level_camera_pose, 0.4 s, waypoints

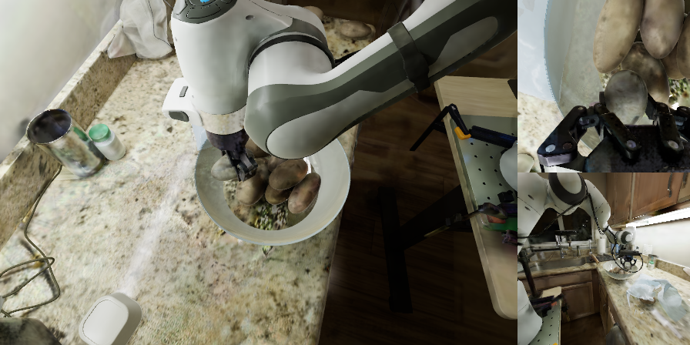R -53 518 288, 0 100 0, 55 0 -84, 54. Camera 585, -1 89 46, 100 1 0
R487630322500600500555500416054

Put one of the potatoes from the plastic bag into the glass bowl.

R487629322500600500555500416069
